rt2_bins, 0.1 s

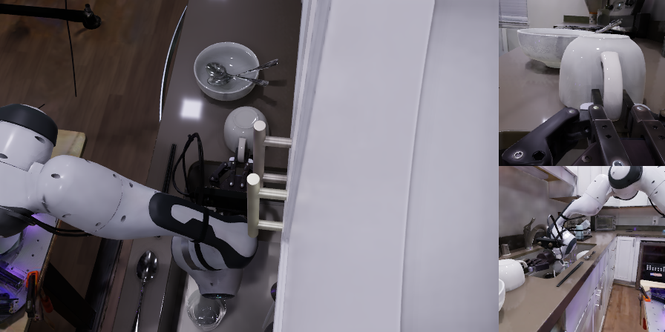R 602 200 23, 1 100 -1, 100 -1 3, 21. Camera 697 -439 1135, -6 48 -87, 99 12 0

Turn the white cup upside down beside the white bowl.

0 128 128 128 128 128 128 255
